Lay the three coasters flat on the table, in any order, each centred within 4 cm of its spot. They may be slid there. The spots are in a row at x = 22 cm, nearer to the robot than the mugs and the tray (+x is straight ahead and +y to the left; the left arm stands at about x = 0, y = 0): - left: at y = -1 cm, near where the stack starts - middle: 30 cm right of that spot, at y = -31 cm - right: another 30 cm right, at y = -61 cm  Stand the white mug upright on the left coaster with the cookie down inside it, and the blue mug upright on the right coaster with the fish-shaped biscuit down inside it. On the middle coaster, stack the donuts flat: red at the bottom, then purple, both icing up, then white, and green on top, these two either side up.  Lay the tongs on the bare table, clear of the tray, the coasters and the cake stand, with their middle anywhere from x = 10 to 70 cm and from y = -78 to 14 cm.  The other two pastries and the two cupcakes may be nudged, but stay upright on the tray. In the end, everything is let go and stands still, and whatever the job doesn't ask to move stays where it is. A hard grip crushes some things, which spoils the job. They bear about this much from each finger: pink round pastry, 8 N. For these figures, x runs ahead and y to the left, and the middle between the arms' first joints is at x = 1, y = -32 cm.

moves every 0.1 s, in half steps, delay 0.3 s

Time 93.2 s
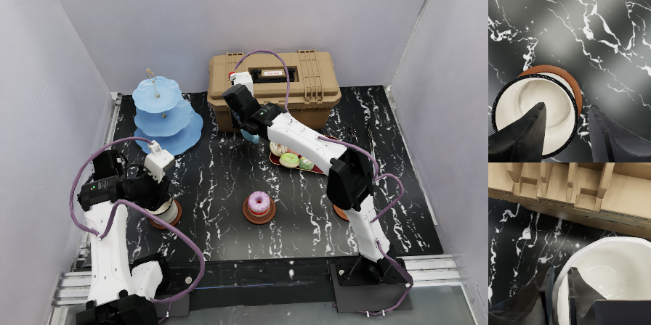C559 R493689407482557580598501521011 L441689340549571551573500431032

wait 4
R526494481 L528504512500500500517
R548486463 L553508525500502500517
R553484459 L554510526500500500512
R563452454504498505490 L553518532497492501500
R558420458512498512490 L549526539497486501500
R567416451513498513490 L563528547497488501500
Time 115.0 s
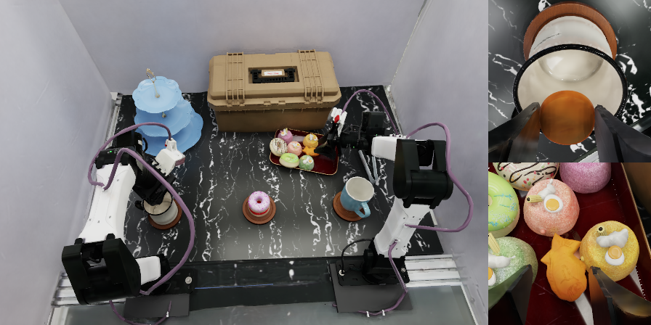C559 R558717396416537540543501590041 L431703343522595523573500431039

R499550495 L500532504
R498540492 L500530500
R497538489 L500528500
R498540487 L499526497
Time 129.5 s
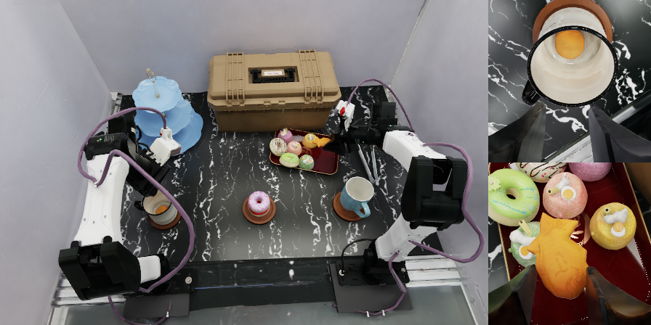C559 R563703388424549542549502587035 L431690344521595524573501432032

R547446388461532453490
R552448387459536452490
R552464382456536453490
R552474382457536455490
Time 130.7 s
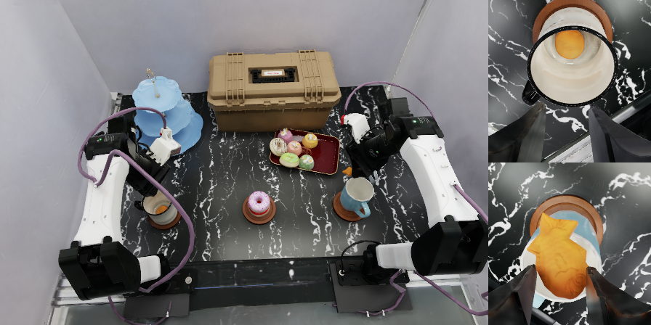C559 R576689353469591527575506565035 L431690344521595524573501432032

R522492467494512482490
R520492467494512482490
R521490468496510484490
R521490468496510484490
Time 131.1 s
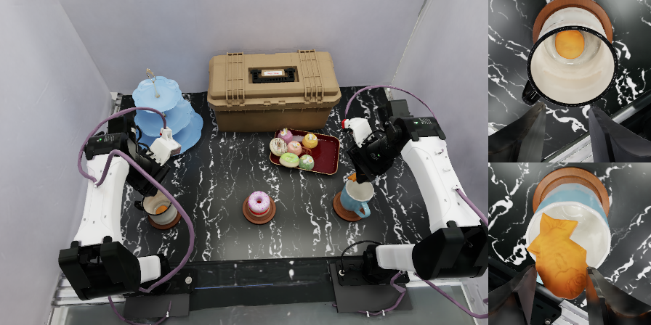C559 R579688348475594523578505562035 L431690344521595524573501432032

R520490475498510485490
R517490480499508486490
R514492485502506489490
R512492488502506489490
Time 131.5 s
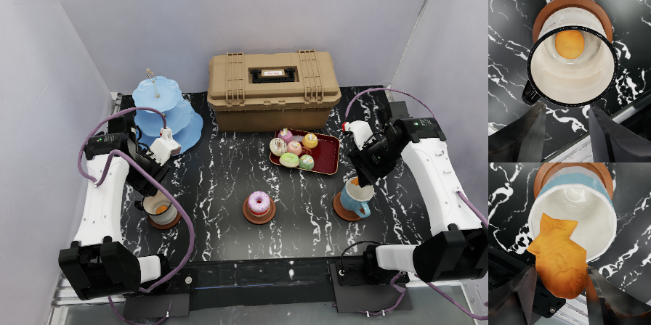C559 R580688345479596521580505560035 L431690344521595524573501432032

R513492489503506490490
R513492489502506489490
R511494490502504492490
R507496492501502494490
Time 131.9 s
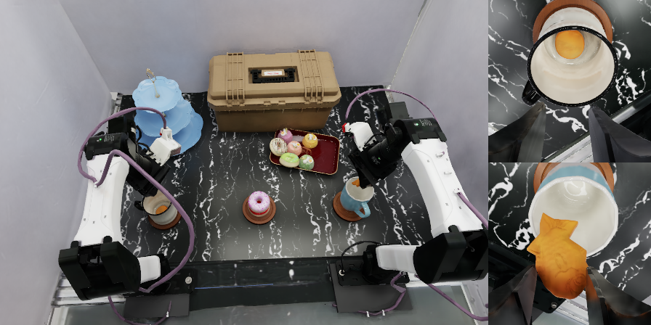C559 R580688344481596520581504559035 L431690344521595524573501432032

R504500498
hold
hold
hold
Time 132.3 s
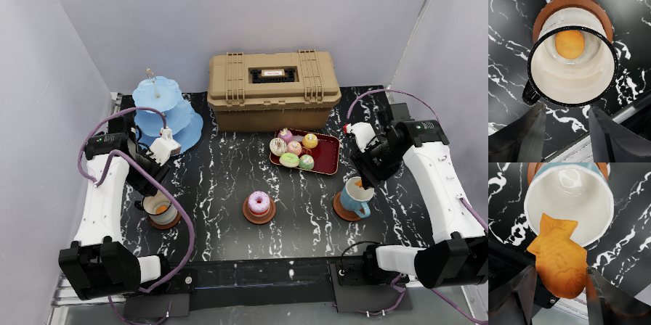C559 R581686343485596522582500558035 L431690344521595524573501432032

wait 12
R495518509493500496490
R491534518486500492490
R493560519486502492490
R501574514491504492490
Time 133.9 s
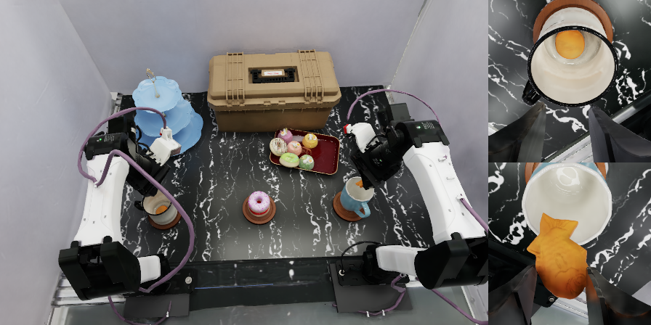C559 R582686343485596522582499558035 L431690344521595524573501432032

R509558505499506495490
R509548508505506496490
R506540513509504496490
R507542511507504497490
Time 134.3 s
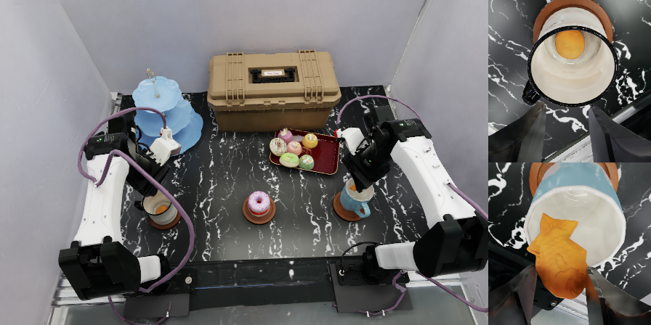C559 R579695344486598513580503559035 L431690344521595524573501432032

R506534509507504497490
R505526510507504497490
R506522509507504497490
R508520507507504497490
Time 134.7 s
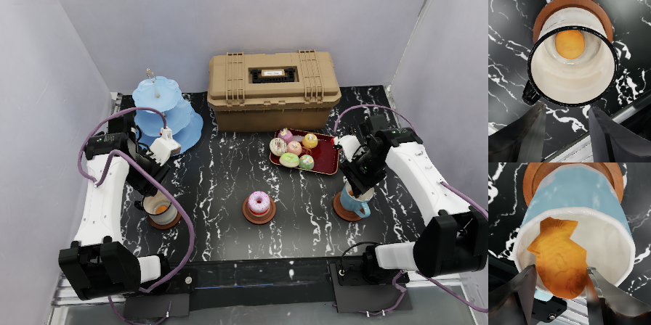C559 R580703344487598513581503559035 L431690344521595524573501432032

R507518504505504496490
R507516504505504496490
R508516502505504496490
R508512502505504496490
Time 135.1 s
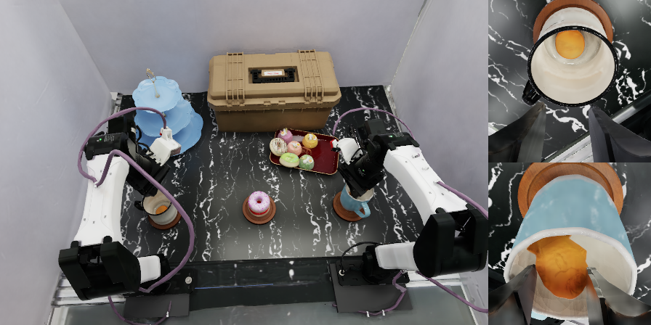C559 R580707344487598514581503559035 L431690344521595524573501432032

R506508501502504497490
R508502502502504497490
R506500501502504497490
R507500500
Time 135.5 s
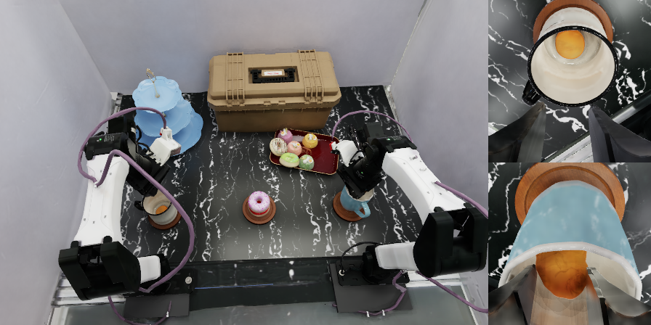C559 R580709344487598514581502559035 L431690344521595524573501432032

R507500500
R507500500
R505500499
hold
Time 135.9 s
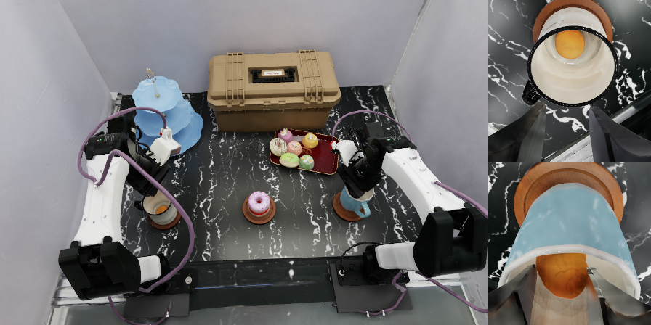C559 R580710345487598515581502559035 L431690344521595524573501432032

hold
hold
hold
hold
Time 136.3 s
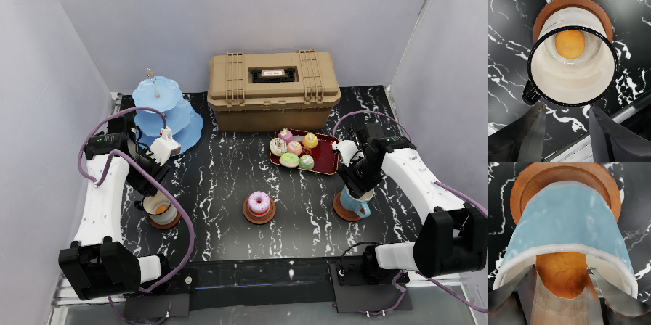C559 R580710345488598515582501558035 L431690344521595524573501432032

R500498500502500501514
R500498500502500501507
R500498500502500501505
hold
hold
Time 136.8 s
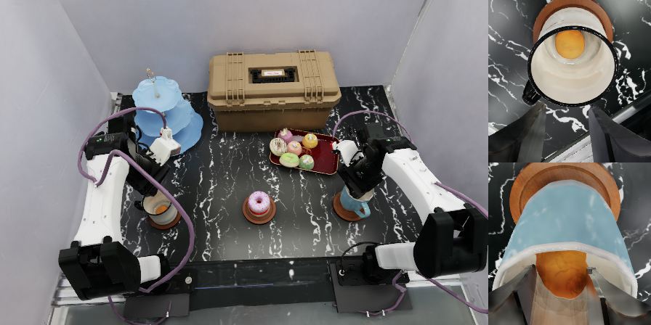C559 R580710345489598516582500558040 L431690344521595524573501432032

hold
hold
hold
hold
